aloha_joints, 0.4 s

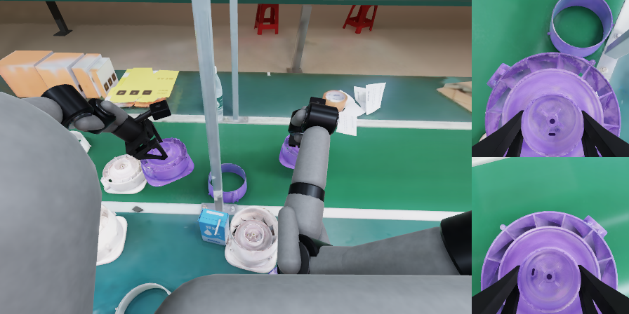R joints 6 -32 0 -113 -32 75 4, 597 -154 128, 58 -17 -79, -30 -95 -1, 50. L joints -47 69 -53 -96 31 18 -51, 517 263 170, 20 -50 -84, -92 -38 1, 49. Torso joints 646. Base. Camera 66 60 614, 69 0 -72, 0 -100 0
[-0.821, 1.197, -0.929, -1.674, 0.538, 0.308, -0.892, 0.54, 0.113, -0.567, -0.008, -1.978, -0.550, 1.308, 0.073, 0.55, 0.646, 0.000, 0.000, 0.000]

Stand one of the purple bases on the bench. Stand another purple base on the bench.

[-0.852, 1.371, -0.997, -1.819, 0.426, 0.015, -1.075, 0.08, 0.102, -0.588, 0.223, -2.073, -0.558, 1.274, 0.087, 0.08, 0.646, 0.000, 0.000, 0.000]
